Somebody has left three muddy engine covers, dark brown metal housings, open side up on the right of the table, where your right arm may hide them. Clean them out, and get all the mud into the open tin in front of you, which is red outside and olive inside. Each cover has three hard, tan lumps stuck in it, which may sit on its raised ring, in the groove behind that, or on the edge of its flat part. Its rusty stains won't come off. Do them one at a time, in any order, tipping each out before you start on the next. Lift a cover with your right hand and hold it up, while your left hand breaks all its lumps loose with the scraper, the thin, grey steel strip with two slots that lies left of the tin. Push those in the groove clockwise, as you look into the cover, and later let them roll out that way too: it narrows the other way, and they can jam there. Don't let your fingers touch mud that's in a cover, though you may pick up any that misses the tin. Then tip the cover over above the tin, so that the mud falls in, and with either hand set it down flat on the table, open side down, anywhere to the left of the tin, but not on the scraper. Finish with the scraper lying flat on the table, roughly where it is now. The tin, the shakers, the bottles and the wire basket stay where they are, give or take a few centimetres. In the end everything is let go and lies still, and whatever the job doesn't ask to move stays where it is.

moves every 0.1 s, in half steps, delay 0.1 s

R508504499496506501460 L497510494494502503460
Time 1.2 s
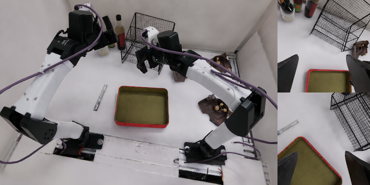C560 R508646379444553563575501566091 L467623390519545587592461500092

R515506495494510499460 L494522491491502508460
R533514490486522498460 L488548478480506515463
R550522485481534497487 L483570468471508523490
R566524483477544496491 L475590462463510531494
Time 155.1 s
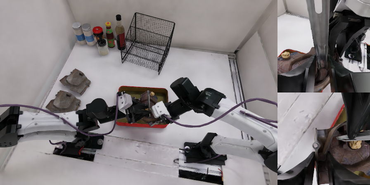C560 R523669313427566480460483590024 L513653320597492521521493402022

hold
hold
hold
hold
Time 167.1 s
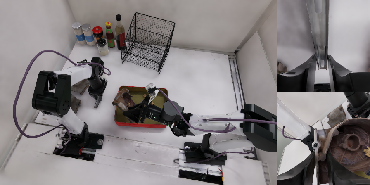C560 R487658322409503540533561572024 L447705360505600507597497476022

R537448565457514544490 L493516473493502505490
R540450556457508546490 L493516471491502506490
R540456544459502543490 L493516471491502506490
R531462525470498538490 L493512473493502505490
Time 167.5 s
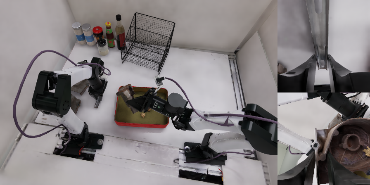C560 R491654333412499548529579555024 L447706360505600507597497476022

R530470519473498533490 L495506483495502505490
R527476516474498529490 L496502490
R527482518476500526490 L497498496
R528486520478502524490 L497498496
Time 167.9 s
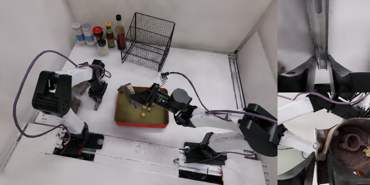C560 R494650336412494547518588544024 L447707358503600505597499475022

R523490514483502519490
R520492513485502519490
R519494515485504517490
R521496519485504517490
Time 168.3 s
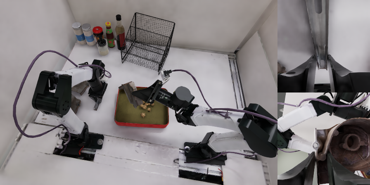C560 R496648338412492547511592538024 L446707358502600505597499475022

R522500521484506515490
R519502517488506512490
R516504513489506510490
R514504510491506510490
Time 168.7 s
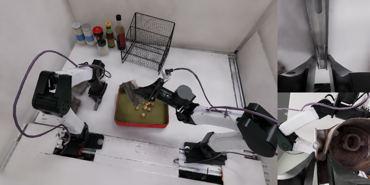C560 R497646340412490547508594534024 L446707357502600504597499475022

R512506510493506507490
R512508510495506507490
R512508510495508505490
R512506510497506505490
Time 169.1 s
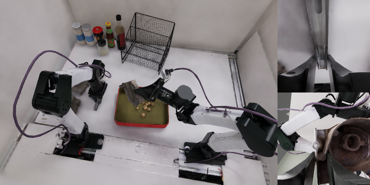C560 R498647339412490546506594532024 L446707357502600504597499475022

R507500507497506505490
R505494507499506504490
R503496506
R501500504
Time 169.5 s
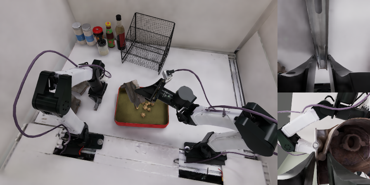C560 R499647340413489548505595531023 L446707357502600504597499475022

hold
hold
hold
hold
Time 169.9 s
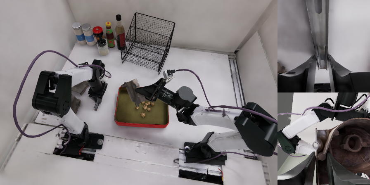C560 R499647341414488550505595531023 L446707357502600504597499475022

hold
L500500502500500500524
L500500502500500500524
L500500502500500500522
hold
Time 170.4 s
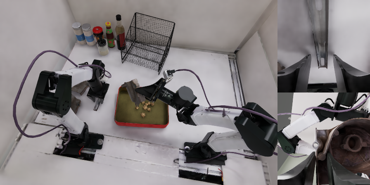C560 R499647341414488550505595530023 L446707357502600504597499475043

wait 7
R506494501498498502490 L500490502
R513486504497496505490 L500480502502498498500
R526468510493490509490 L500454502507494493506
R540448511490486514490 L502434502512490488506
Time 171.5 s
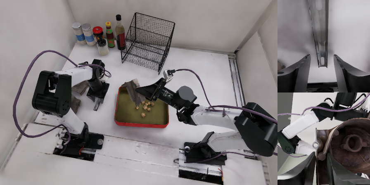C560 R500647342414489550504595529023 L446706357502600504597499475045

R546430510487484520490 L504412501523482478505
R545414505488480524490 L505400503527476469500
R532420495491478522490 L510400498528472463500
R519430493495480519490 L515402495527472457500
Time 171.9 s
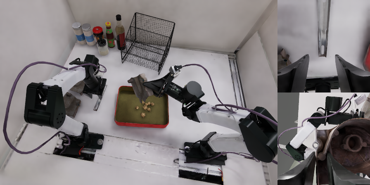C560 R508643346414487549498598522023 L445694358509598516598494482050

R507438491500484514490 L531408489525476453500
R500444490504488512490 L540410485524478449500
R499446494506492509490 L554412481524480447500
R499448496508496509490 L561412478523482445500
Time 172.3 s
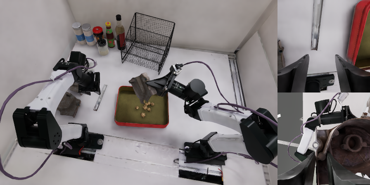C560 R509641345411487544493598517023 L447680356524592532597477493050

R500448500510496509490 L552436483517486457500
R500456500510498509490 L554438481515488455500
R502474500505500505490 L555438479512488451500
R500492500 L546452482509492460500
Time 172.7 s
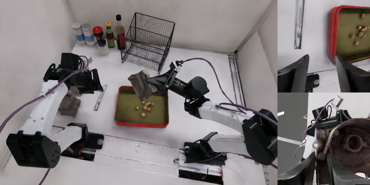C560 R509635345411482542490598520023 L454669353538581544591459496050

L549444480511494456500
L553442479510494452500
L548454484507496458500
L552444481509498456500
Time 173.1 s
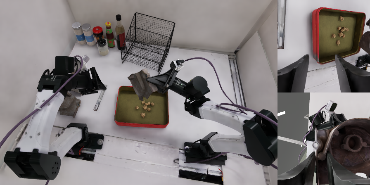C560 R509634345411481542489597520023 L459660350550570551583444497050

L556436482512500451500
L551446489511502458500
L555438487512506453500
L558428486514508451500
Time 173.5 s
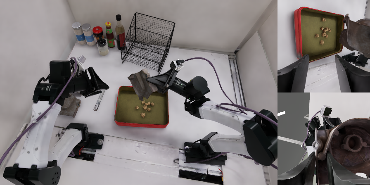C560 R509634345411481542489597520023 L464652346559558556571430496050

L553436489513508457500
L559438492513512455500
L560442498513512455500
L557446503511512458500
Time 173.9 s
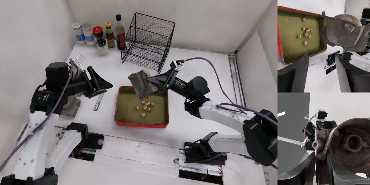C560 R509634345411481542489597520023 L471644342570543557557419491050

L555454511514512461500
L548460518514510465500
L542470521513510469500
L538472520514508473500
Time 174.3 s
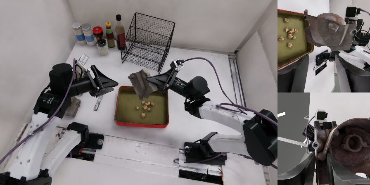C560 R509634345412481543489597520023 L477640342578531555544411488050

L534472519514508477500
L529476515513508482500
L525482518511506484500
L523488518512506486500
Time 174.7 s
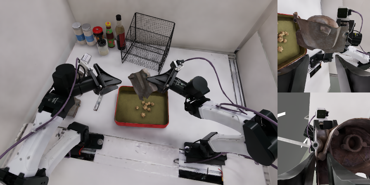C560 R509634345412481543489597520023 L481638344582523553536408485050

L525492516510506486500
L520492513510506488500
L514490512511504490500
L510490509511502492500
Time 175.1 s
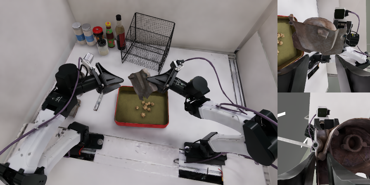C560 R509634345412481543489597520023 L483638345583519552532407484050

L507492507509502494500
L507494505507502495500
L507496505508504497500
L507496505508502497500
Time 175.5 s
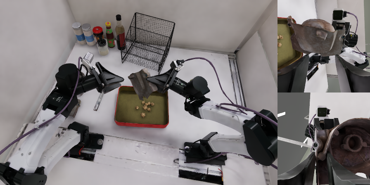C560 R509634345412481543489597520023 L483637346583517552530406483050

L505494503508502497500
L504492501506502497500
L502494500
L500496500
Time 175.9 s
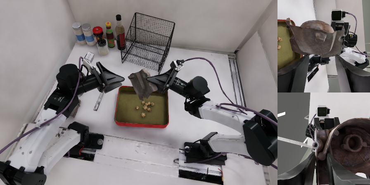C560 R509634345412481543489597520023 L484637346584515552529406480050

hold
hold
hold
hold
